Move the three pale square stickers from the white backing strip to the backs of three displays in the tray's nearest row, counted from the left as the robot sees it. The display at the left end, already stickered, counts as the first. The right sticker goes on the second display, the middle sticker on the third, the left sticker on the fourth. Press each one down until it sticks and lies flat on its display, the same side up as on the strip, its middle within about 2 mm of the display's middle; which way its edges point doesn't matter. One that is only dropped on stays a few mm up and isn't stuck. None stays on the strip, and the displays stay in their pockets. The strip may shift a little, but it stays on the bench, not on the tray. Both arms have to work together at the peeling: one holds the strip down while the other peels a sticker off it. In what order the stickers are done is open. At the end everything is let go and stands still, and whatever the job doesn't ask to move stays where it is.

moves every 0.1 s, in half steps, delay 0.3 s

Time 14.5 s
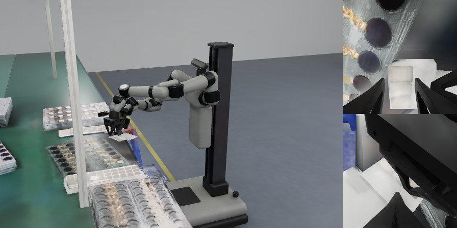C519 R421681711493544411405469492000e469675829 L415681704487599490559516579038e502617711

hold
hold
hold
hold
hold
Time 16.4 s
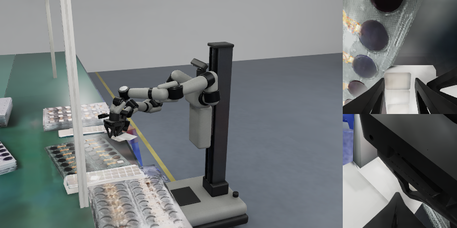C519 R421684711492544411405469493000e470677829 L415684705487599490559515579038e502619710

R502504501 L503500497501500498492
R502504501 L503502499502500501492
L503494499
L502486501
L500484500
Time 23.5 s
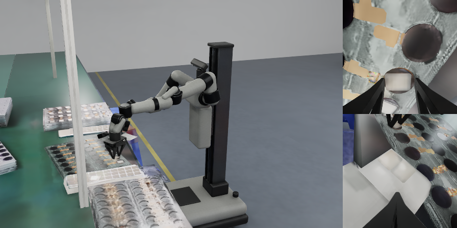C519 R421684711492544410405469493000e470677829 L426691658499600500560501580038e500624708

L493448508
L486428527497500503500
L481424546494500506500
L481448565493500508500
L475468582494502511500
L472478584495500507500e462502637
Re485536495 L489488555497498503500e463506623
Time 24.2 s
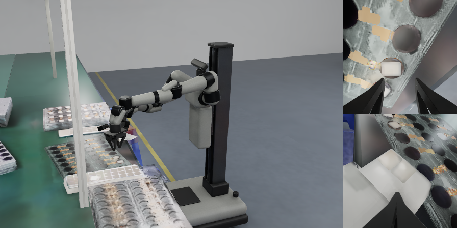C519 R421684711492544410405469493000e470677829 L426680662500600499559501581038e500618714

R502506501e483546494 L489478524492500510500e466508609
R501506498e481546493 L475478553495504507500e475486599
Re477544494 L478478545495504507500e479476590
Re472544494 L491494531495504507500e483484579
Re468546495 L494502536497500503500e488492576
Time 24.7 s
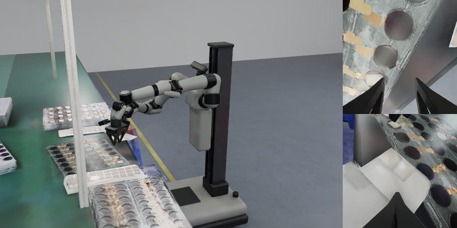C519 R421684711492544410405469493000e469681829 L424678673497600497558504581038e500619724

Re466548494 L493504527e487502572
Re467538497 L493506521e485498567
Re470528500 L495506507e486488559
Re470520500 L499504502e484480556
R501496503e471516503 Le484478556
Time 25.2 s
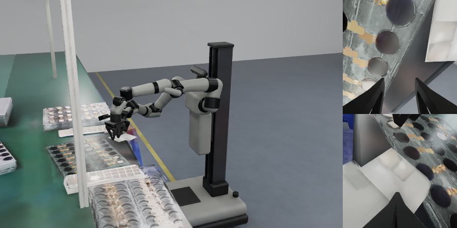C519 R421684711492544410405469493000e469686827 L422676681494600496559507581038e502620728

R502496501e471516503 L497500503e484478556
Re471516503 L496502505e484478556
Re471516503 Le485478554
Re471514503 Le486476552
Re471514503 Le486476552
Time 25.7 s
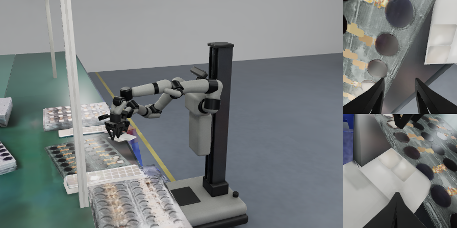C519 R421684711492544410405469493000e468688826 L422676682494600495559508580038e502622729

Re471514503 Le486476552
Re471514503 Le485476554
L502504501e505494498
L510512501501498498500e506488494
L519516500501496496500e510484489
L520510497501494496500e515480482
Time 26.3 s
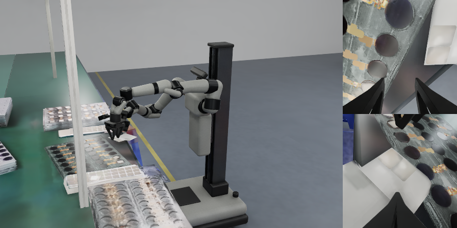C519 R421684711492544411405469493000e468688826 L422676682494600495559508581038e502622729

L511498506e517476481
L500484513496500505500e519474481
L492470510493502508500e521474482
L489460507494502511500e519478483
L492470499495500509500e513486488
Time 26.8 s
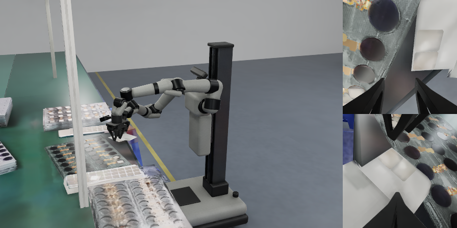C519 R421684711492544411405469493000e468688826 L424679687496600497558505581038e504618727

L499486491e507496492
L501496492
L503500492
L502502494
L503500492
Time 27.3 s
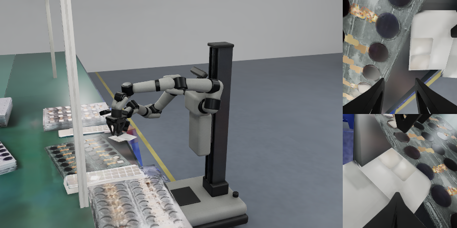C519 R421684711492544411405469493000e468688826 L421673690491599493559511580038e507614725

L502500494
hold
hold
hold
L502508505501500498500e499504496
L508524520502500494500e502506482
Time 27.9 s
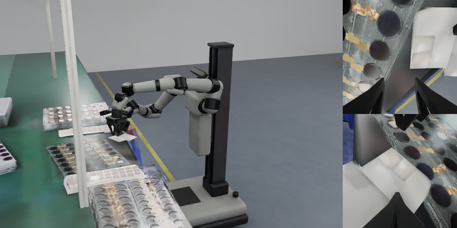C519 R421684711492544411405469493000e468688826 L422672689490599493559511580038e508614724

L509534535503500492500e506510464
L507526541499502497500e511512451
L501500532496502505500e516512448
L494476517493500513500e517510453
L494476504496498511500e511508468
L499492496e505504485
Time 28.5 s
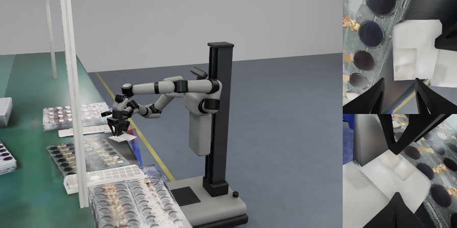C519 R421684711492544411405469493000e468688826 L422676697492599493560510579038e509615718

L501504496
L503506497
hold
hold
hold
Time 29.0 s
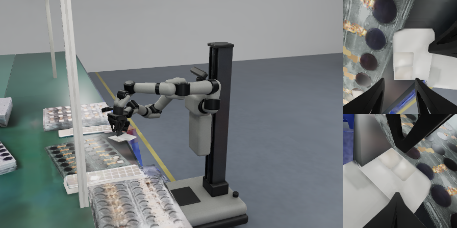C519 R421684711492544411405469493000e468688826 L421672699486599491559516579038e511616712

hold
R500492500
R500482500
R500486500
R503490499
R503496499
R504496499
R503496499
hold
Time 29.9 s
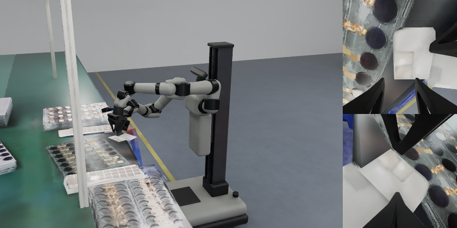C519 R421683711492544411405469493000e468687826 L421672699486599491559516579038e511616712

hold
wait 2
R509502505 L509500503 B506499500
R519502507 L518500509 B511499499
R525502509 L523502508 B516499500
R519512513 L521498505 B519499500
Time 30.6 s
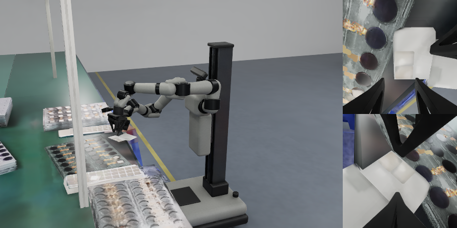C519 R421682711492544411405469493000e467687826 L422672699486599490559516579038e511616711

R518510515 L523498506 B520500500
R519508513 L525498507 B520500500
R519510511 L523498506 B519500500
R522512510 L523498506 B519500500
R522510510 L523498506 B519499500
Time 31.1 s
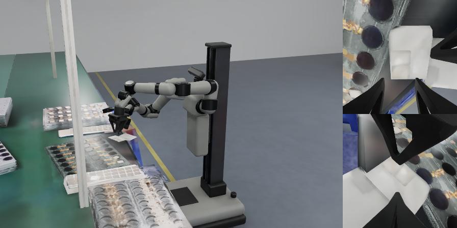C519 R422680711493544410405469492000e464688827 L423673699487599491559516579038e511615707

R513510507 L515498505 B514499500
R502510505 L506498500 B510499500
R499510504 L500500500 B505499500
R499508502
R499508502
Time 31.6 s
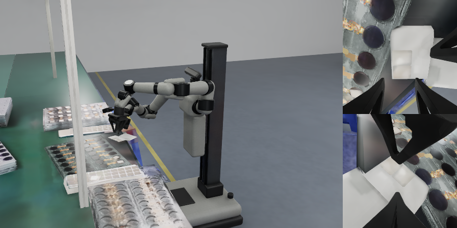C519 R422681711493544410405469492000e461690827 L422673699487599490559516579038e509613702

R499508502
R499506502
R499504502
hold
hold
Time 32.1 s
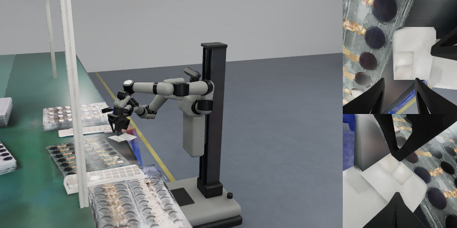C519 R421681711492544410405469493000e460690827 L422673698487599490559516579038e509613702

hold
R498504499 L496516505
R498506499 L495528507
R498506499 L497534508
R498504499 L497532509
R496504501 L495518507
R496506501 L497516508
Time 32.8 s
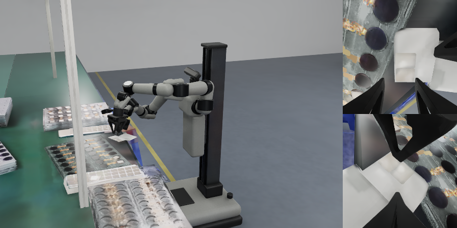C519 R421682711492544411405469493000e460690828 L421675698486598490558517580038e508614701

R496506501503502499500 L497516508e493500508
R494508500 L496520505e493500508
R494504498 L495518502500500500500
R494504498 L493512502
L496508505
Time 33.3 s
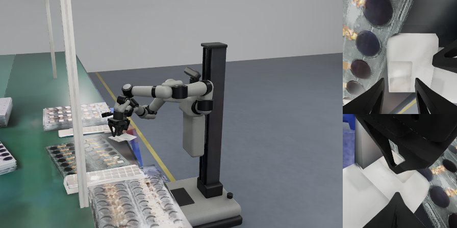C519 R421683711492545411405470493000e460690828 L421680699487599491558515580038e507616701

L499508504
L497504503
L497502503
L497502503
L497502503
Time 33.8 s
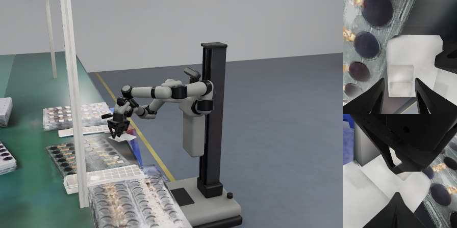C519 R421684711492545411405470493000e460690828 L421682699487599490558516580038e506617701

L497502503
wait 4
R500502500 L497508501
R500504500 L496514501
R500506500 L497514501
R502508501 L498512499
R502506501 L498506499
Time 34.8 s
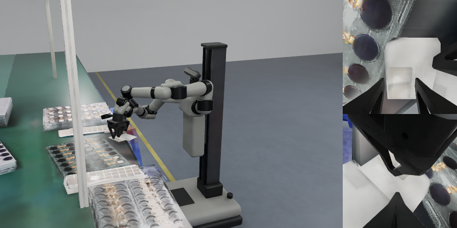C519 R420684711492545411405470493000e460690828 L420682700487599491558516580038e506617701

R500504500 L498504499
L500502500498500499482e499494508
L500502500498500499482e499494508
R502504501 L498502499497502501490
L500500500500502500492
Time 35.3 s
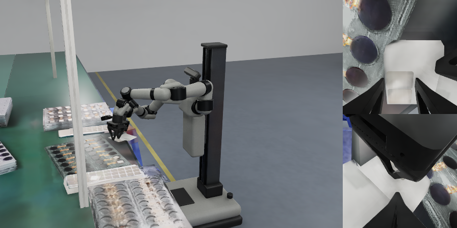C519 R420684711492545411405470494000e460690828 L420685700487599491558515580034e505618701

L501502498500500500492
L500500500500500500492
L501494498
L502488501
L503484499
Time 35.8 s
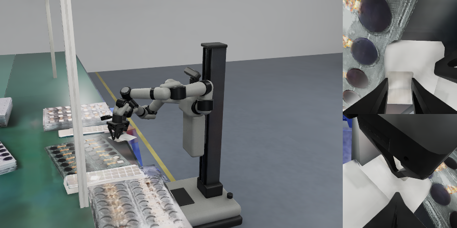C519 R420684711492545411405470494000e460691828 L419684700486599490558516580028e505618702

L500482500
L501484498
L499484497
L500486500
L500490500
L499496502e500490511
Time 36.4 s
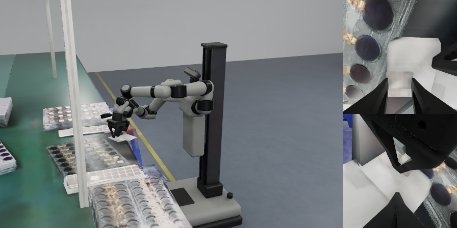C519 R420685711492545411405470494000e460691828 L420681700487599490558516580028e506616703

Le500492511
hold
L497498501
hold
hold
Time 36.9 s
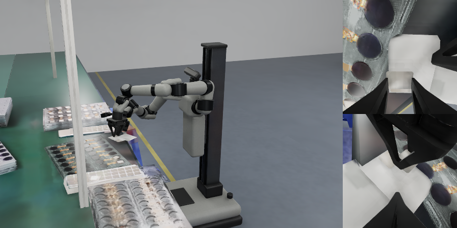C519 R420685711492545411405470494000e460691828 L420680700487599490558515580028e506614704

L499496472503500497490
L500494441505500493490
L503492444504498495490
L500498445505498493490
L496502439508500490490
L496504422506498489490
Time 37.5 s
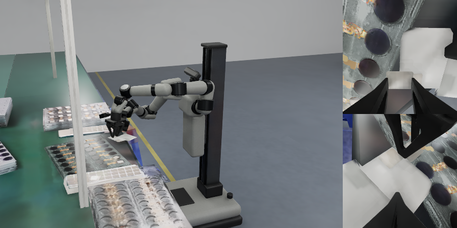C519 R420685711492545411405470494000e460691828 L419679695489599492559513579028e506614705

L501510449505500491490
L500516464505502493490
L497514465505502493490
L500516458505498493490
L501514466505498493490
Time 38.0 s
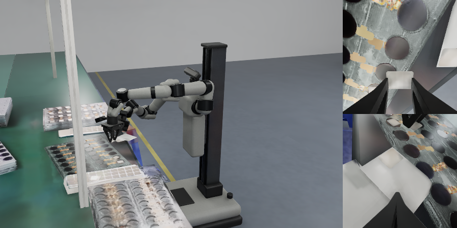C519 R420685711492545411405470493000e460691828 L418678678495600496559506581028e503617705

L500510487
L501514496
L505518498
L506520496
L506518494
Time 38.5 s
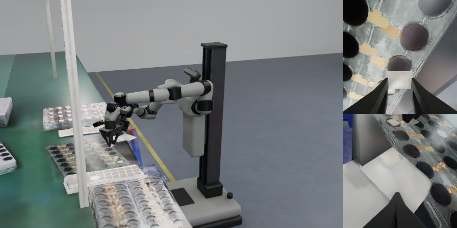C519 R420685711492545411405470493000e460691828 L418680670499600499558502581028e499620706

L508516488
L508518490
L508518490
L507512492
L506506494
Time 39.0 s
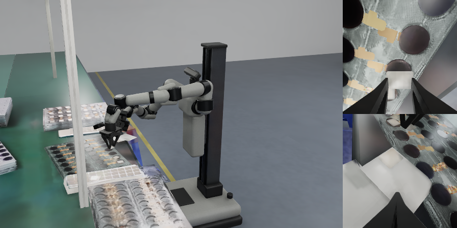C519 R420685711492545411405470493000e460691828 L418683670499600499559501581028e499621705

L504504495
L504504495
L504504495
L504504495
L503504497
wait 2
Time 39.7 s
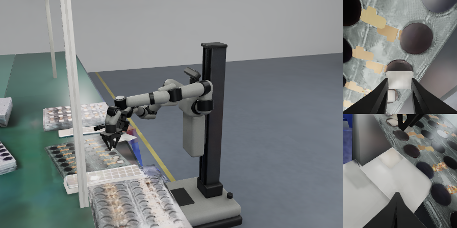C519 R420685711492545411405470493000e460691828 L419685669499600499559501581028e500622704

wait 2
L503510497
L506518496
L506520496
L503518497
L500514500
L500512500
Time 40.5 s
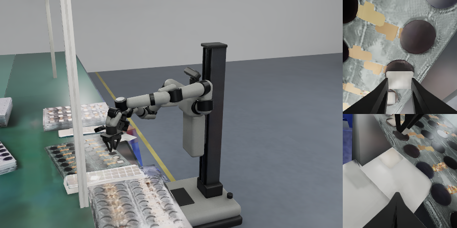C519 R420685711492545411405470493000e460691828 L420687669499600499559501580028e500622703

L501510498
L501512498
L500508500
L502504501
L502502501502500501514
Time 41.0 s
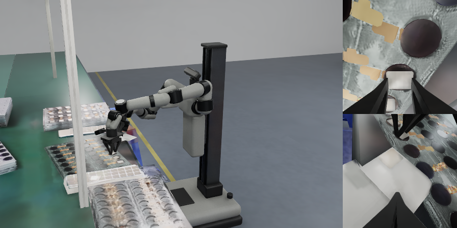C519 R420685711492545411405470493000e460691828 L420691669499600499559501580028e500623703

L502498501502500501510
L500498500501500498508
hold
hold
L497500508
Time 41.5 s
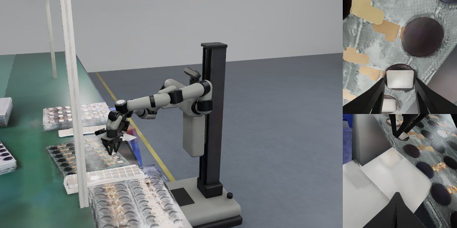C519 R420685711492545411405470493000e460691828 L420691668499600499559501581038e500624702

L497500508
L498500506
hold
hold
hold
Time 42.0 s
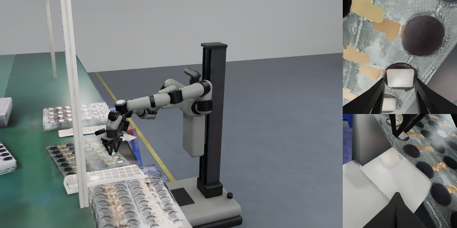C519 R420685711492545411405470493000e460691828 L420691668499600500559501581038e500624702

hold
L497476503
L494452506
L494434523498500506500
L493426542495500509500
L509450558494500511500
L520476558492498512500
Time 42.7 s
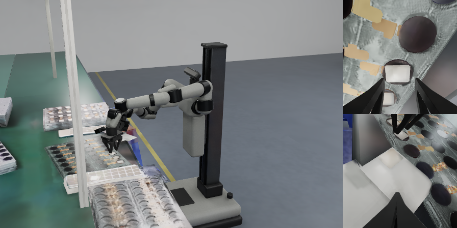C519 R420685711492545411405470493000e460691828 L421688669501600500559499581038e500623704

L526490547492498510500
L526494541492496510500
L524494540492496510500
L520494539493498508500
L513496524496498505500
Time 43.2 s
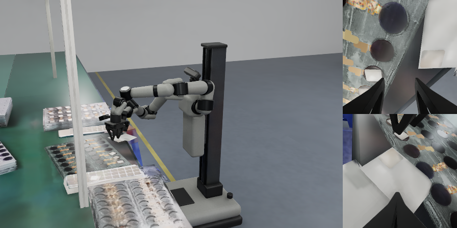C519 R420685711492545411405470493000e460691828 L422678686492600495560509579038e508613703

L507504515
L502512511499498504500
L502514511
L503516510
L503512503
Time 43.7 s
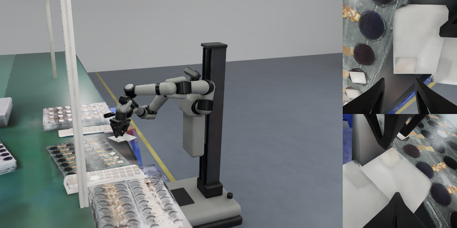C519 R420685711492545411405470493000e460691828 L425678694488599491559515579038e512612702

L502512501
L500514500
L501516498
L501514498
L501508498
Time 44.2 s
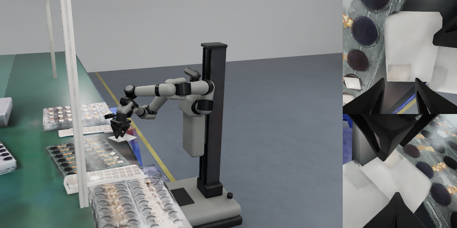C519 R420685711492545411405470493000e460691828 L425681696487599490559516579038e511613701

hold
hold
hold
L499506496499500502500
L499514497500504500500
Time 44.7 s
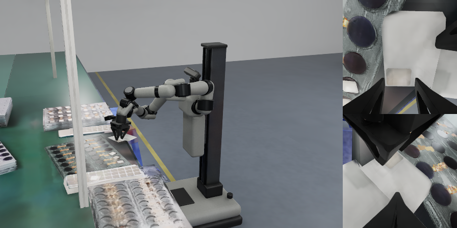C519 R420685711492545411405470493000e460691828 L425683696487599490559516579038e511614700

L499514497
L499510496
L501506496500500500482
L501504496500500500482
L501502496500500500491
L501502496500500500492
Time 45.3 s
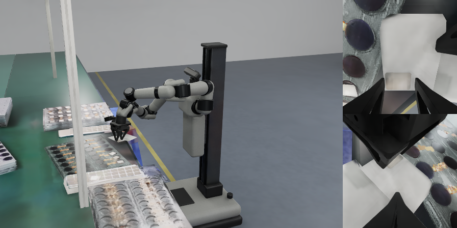C519 R420685711492545411405470493000e460691828 L424685696486599491560516578034e510615700

L501502496500500500492
L501502496500500500492
L501496496
L501488498
L502476501
L500464500
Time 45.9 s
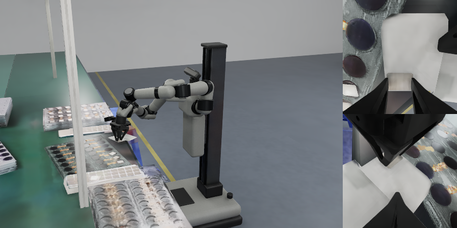C519 R420685711492545411405470493000e460691828 L424685696486599490560516578028e511615700

L498472499
L497488501
hold
hold
hold
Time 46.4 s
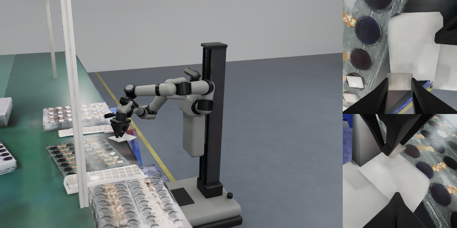C519 R420685711492545411405470493000e460691828 L425679696486599491560516579028e512612701

R501490504500500500514 L486498485503500497490
R502480507500500500506 L476492466505500493490
R507474517500498500514 L459496454506500489490
R504476525500500500507 L449504465509502486490
R502482524502500501507 L449510476509502486490
R504494514 L469510497507504492490
